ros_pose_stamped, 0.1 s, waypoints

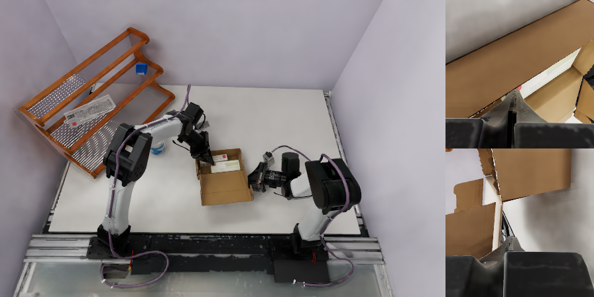R 230 -110 48, 28 91 -31, -9 -30 -95, 0. L 321 1 42, -9 -60 -80, 12 -80 59, 0. Camera -184 1 969, 52 -4 -85, 0 -100 5
right_pose: {position: {x: 0.2304, y: -0.1105, z: 0.0476}, orientation: {x: -0.802, y: 0.118, z: -0.087, w: 0.580}}
right_gripper: {position: 0.0000}
left_pose: {position: {x: 0.3206, y: 0.0013, z: 0.0419}, orientation: {x: 0.947, y: 0.045, z: -0.060, w: 0.313}}
left_gripper: {position: 0.0000}

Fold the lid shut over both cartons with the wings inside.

right_pose: {position: {x: 0.2235, y: -0.1083, z: 0.0769}, orientation: {x: -0.807, y: 0.163, z: -0.104, w: 0.558}}
left_pose: {position: {x: 0.3212, y: 0.0056, z: 0.0350}, orientation: {x: 0.954, y: 0.047, z: -0.057, w: 0.291}}
